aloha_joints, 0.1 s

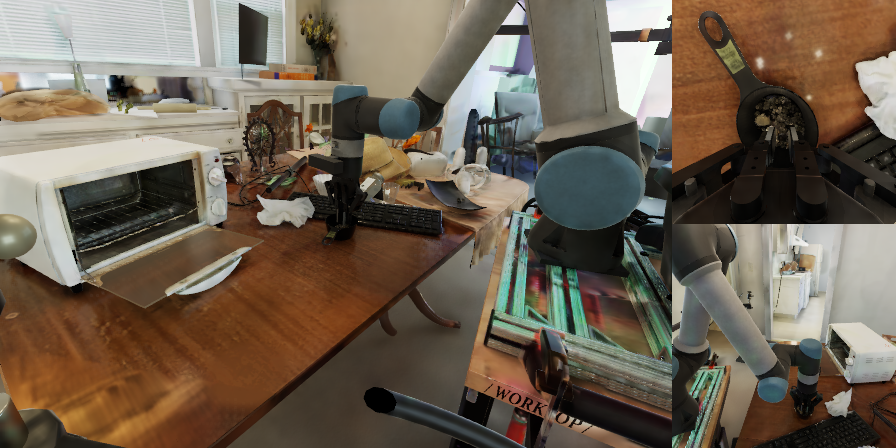R joints -206 -67 128 -150 -90 -84, 469 -82 46, -1 0 -100, 84 -54 -1, 16. Camera 287 674 374, 23 -88 -41, -96 -28 4
[-3.597, -1.169, 2.227, -2.624, -1.574, -1.459, 0.18]

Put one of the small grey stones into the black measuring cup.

[-3.626, -1.260, 2.231, -2.542, -1.572, -1.487, 0.24]
